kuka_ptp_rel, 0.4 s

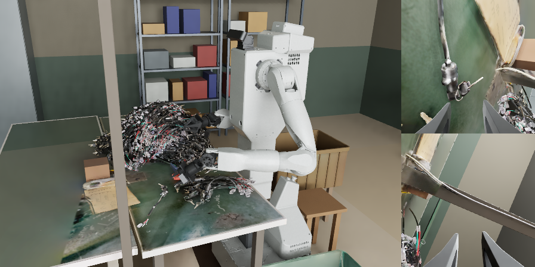R joints 27 -19 22 135 110 -2 16, 415 -55 246, 93 35 -3, -12 41 91, 24. L joints -4 38 -12 -108 121 13 -39, 568 239 89, 70 -38 -60, 47 -39 79, 33. Camera 956 1706 881, -32 -88 -34, -94 34 0

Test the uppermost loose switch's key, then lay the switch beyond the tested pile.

END
